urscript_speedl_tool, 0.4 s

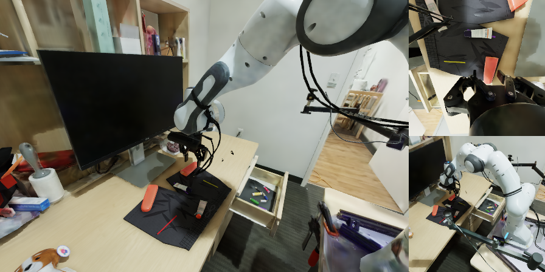R -29 456 620, -1 100 2, -88 -1 48, 63. Camera 526, 3 45 89, 100 -6 0

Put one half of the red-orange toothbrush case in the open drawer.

speedl(in_tool([0.011, 0.020, 0.039, 0.00, 0.00, 0.01]), a=5)
rq_move(70)
